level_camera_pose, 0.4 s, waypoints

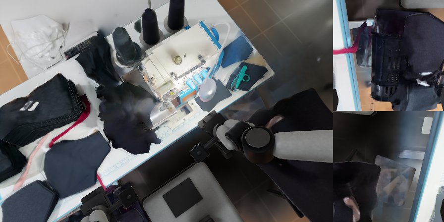R 161 710 74, 1 100 -2, -63 2 78, 89. L -173 705 -147, 1 100 -3, 55 -3 -83, 89. Camera 842, 0 98 22, 100 0 0
R540678268501600498437502578089 L457676213501600497555497417089

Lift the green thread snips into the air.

R570680297508599510419501558089
